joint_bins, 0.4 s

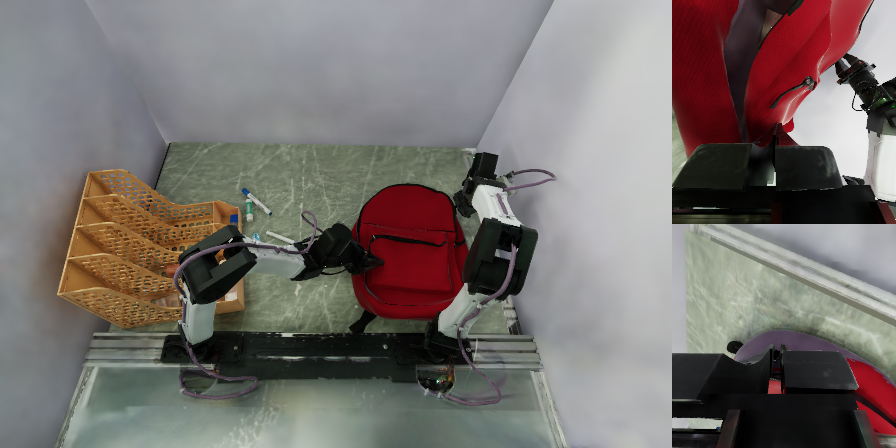R joints -16 101 73 -29 13 50, 407 -430 101, 44 -35 -83, -87 -41 -28, 9. L joints -59 112 57 23 6 -100, 226 -164 90, 35 -79 -51, 43 -35 84, 0. Camera -185 -18 960, 52 -2 -85, 0 -100 3

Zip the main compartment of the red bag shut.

128 125 123 131 129 130 0 128 127 126 129 129 127 0
